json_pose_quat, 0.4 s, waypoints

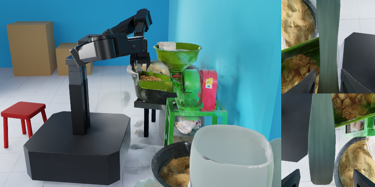R 308 -159 740, -3 39 -92, 99 13 2, 65. L 282 -10 723, 8 -63 -77, -99 -13 0, 32. Camera 488 -1762 1181, -10 93 -34, 99 11 0
{"right": {"position": [0.308, -0.159, 0.740], "rotation": [0.144, -0.645, -0.738, -0.138], "gripper": 0.065}, "left": {"position": [0.282, -0.010, 0.723], "rotation": [0.224, 0.708, -0.619, 0.255], "gripper": 0.032}}

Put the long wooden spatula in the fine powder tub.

{"right": {"position": [0.302, -0.152, 0.722], "rotation": [0.151, -0.641, -0.741, -0.131]}, "left": {"gripper": 0.000}}
